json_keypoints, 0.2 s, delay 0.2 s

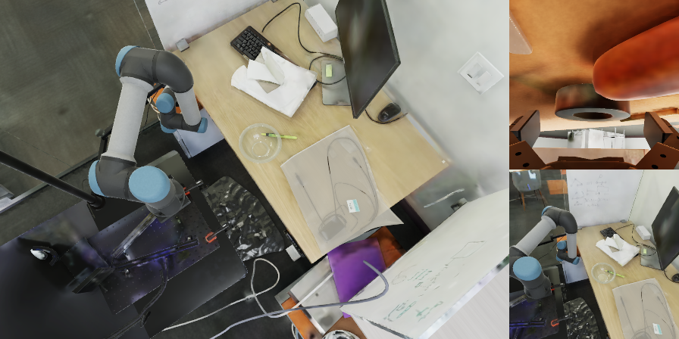R 380 554 -124, 56 61 -56, -74 67 -1, 85. Camera 104 -432 1309, 19 24 -95, 79 -61 0
{"arm": {"points": [313.0, 480.1, -56.7, 418.7, 518.8, -123.6, 340.6, 588.8, -124.3]}}

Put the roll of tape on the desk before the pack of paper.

{"arm": {"points": [316.8, 485.2, -61.4, 422.3, 523.7, -128.8, 344.3, 593.8, -129.2]}}
